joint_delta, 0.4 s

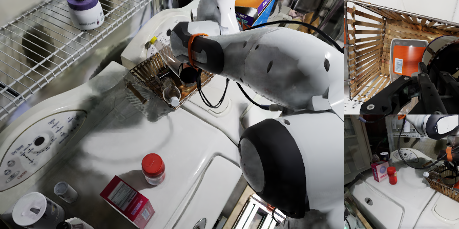R joints -20 7 -21 -112 5 136 -47, 507 -420 166, 24 -18 -96, -6 98 -20, 6. Camera 175 163 790, 34 -46 -82, -79 -61 1

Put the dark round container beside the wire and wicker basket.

R438664508822589116462494
